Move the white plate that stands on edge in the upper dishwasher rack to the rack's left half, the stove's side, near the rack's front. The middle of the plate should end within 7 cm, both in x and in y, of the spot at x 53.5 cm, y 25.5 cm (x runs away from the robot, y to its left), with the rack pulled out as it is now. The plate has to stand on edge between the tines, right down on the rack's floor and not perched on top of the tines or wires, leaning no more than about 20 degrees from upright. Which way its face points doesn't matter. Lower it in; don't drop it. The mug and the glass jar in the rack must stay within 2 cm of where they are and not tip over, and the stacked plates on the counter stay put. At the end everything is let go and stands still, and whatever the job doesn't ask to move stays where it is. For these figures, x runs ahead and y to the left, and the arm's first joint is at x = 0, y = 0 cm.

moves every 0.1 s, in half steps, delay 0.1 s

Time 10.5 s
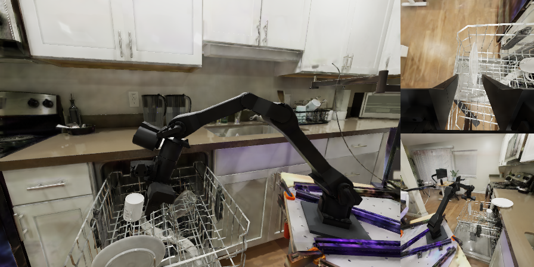C513 R463578346461589475463510592045

hold
hold
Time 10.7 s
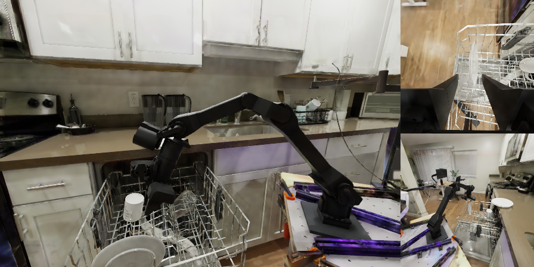C513 R463578347461589475463510592045

hold
hold
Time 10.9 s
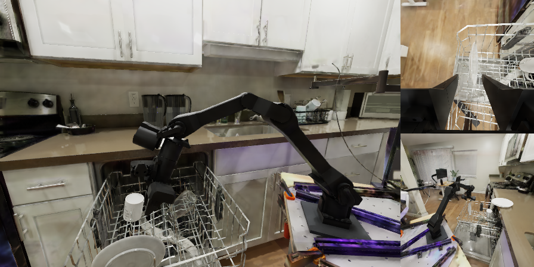C513 R463578347461589475463510592045

hold
hold
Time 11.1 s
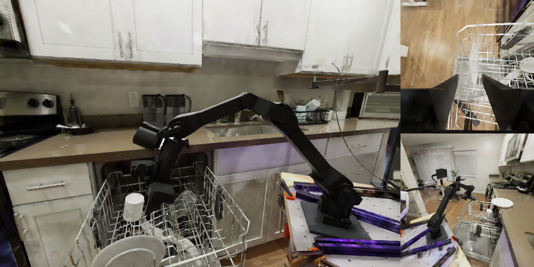C513 R463578347461589475463510592045

hold
hold
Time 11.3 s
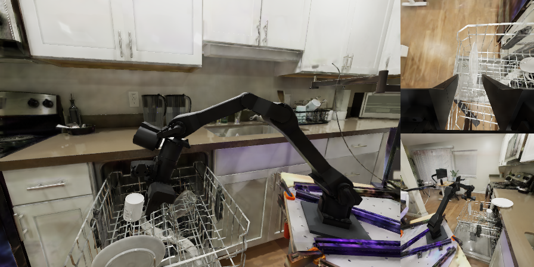C513 R463578347462589475463510592045

hold
hold
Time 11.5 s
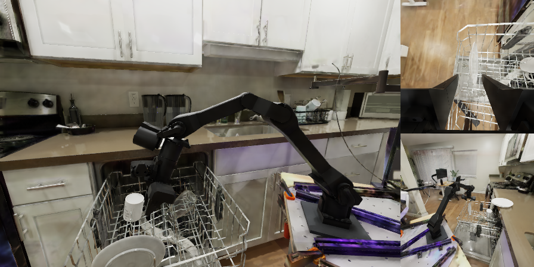C513 R463578347462589475463510592045

hold
hold
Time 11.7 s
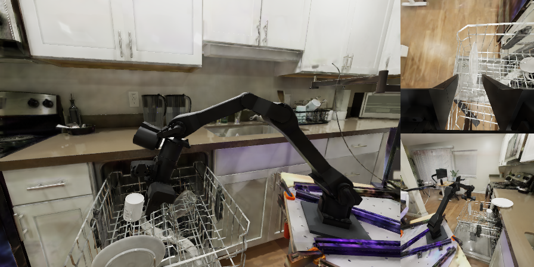C513 R463578347462589475463510592045

done
